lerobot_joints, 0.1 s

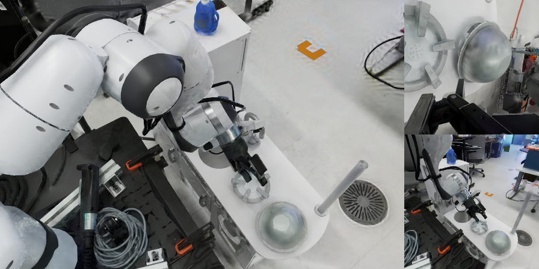R joints 16 66 -5 -95 -71 130 -115, 584 -35 137, 16 -76 -63, 13 -62 78, 80. Camera 225 -308 1113, 27 45 -86, 86 -51 0
{"j1.pos": 16.4, "j2.pos": 65.8, "j3.pos": -5.0, "j4.pos": -95.2, "j5.pos": -70.6, "j6.pos": 129.8, "j7.pos": -115.4, "grip.pos": 91}

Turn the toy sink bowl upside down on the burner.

{"done": true}
